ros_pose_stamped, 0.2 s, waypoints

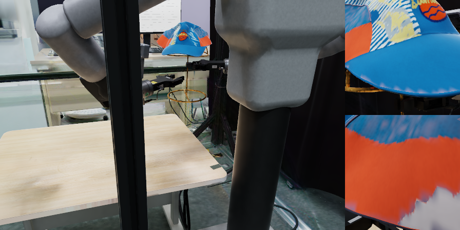R 398 64 312, 32 95 -1, 95 -32 0, 4. L 372 122 271, 47 -88 7, -88 -47 -2, 43. Camera -570 431 513, 89 -28 -37, -30 -96 1
right_pose: {position: {x: 0.3983, y: 0.0640, z: 0.3124}, orientation: {x: -0.576, y: -0.416, z: -0.572, w: 0.409}}
right_gripper: {position: 0.0039}
left_pose: {position: {x: 0.3719, y: 0.1216, z: 0.2711}, orientation: {x: 0.580, y: -0.358, z: 0.630, w: 0.371}}
left_gripper: {position: 0.0431}

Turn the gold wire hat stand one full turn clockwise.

right_pose: {position: {x: 0.4106, y: 0.0674, z: 0.3149}, orientation: {x: -0.618, y: -0.346, z: -0.613, w: 0.349}}
right_gripper: {position: 0.0000}
left_pose: {position: {x: 0.3716, y: 0.1147, z: 0.2680}, orientation: {x: 0.612, y: -0.283, z: 0.670, w: 0.309}}
left_gripper: {position: 0.0442}
